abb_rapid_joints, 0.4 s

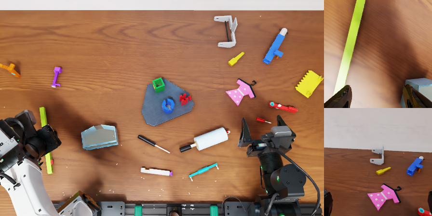R joints 3 1 0 -4 -3 -2, 246 -237 184, 99 7 -10, 8 -100 2, 92. L joints 42 63 36 -37 18 7, 220 382 112, 51 6 -86, 45 -87 21, 49. Camera 29 36 909, 33 0 -94, 0 -100 0
T_ROB_R: MoveAbsJ [3.3,1.3,0.2,-4.4,-2.9,-1.9], vmax, fine, tool0;
T_ROB_R: g_MoveTo 91.6;
T_ROB_L: MoveAbsJ [42.1,63.4,35.8,-37.2,18.2,7.5], vmax, fine, tool0;
T_ROB_L: g_MoveTo 49.2;

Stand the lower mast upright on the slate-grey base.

T_ROB_L: MoveAbsJ [45.8,85.2,55.3,-50.2,10.7,10.0], vmax, fine, tool0;
T_ROB_L: g_MoveTo 48.4;
